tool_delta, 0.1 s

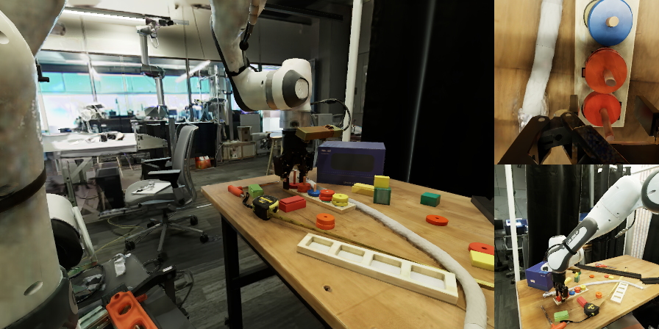R 134 223 697, 1 100 -1, -85 0 -53, 56. Camera 246, -1 22 98, 100 3 0

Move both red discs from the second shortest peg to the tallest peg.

R498498497500499500501
